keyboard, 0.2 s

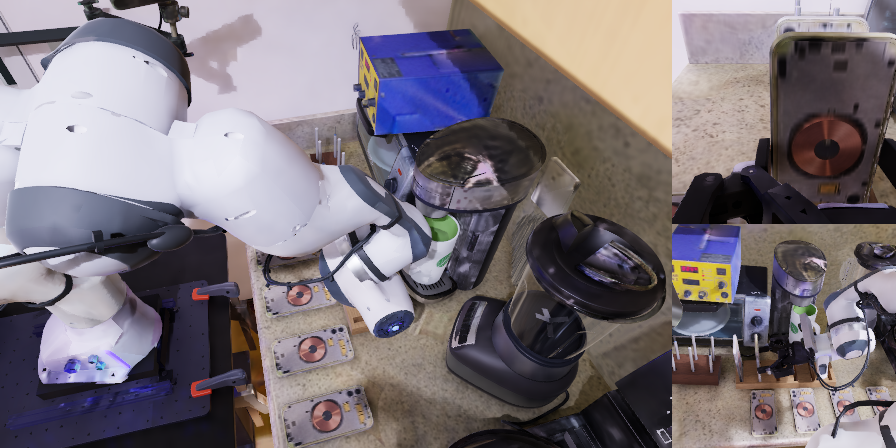R 15 668 624, -23 26 94, 97 0 23, 76. Camera 749, 0 75 66, 100 0 0

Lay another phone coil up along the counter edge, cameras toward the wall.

> r15 x40
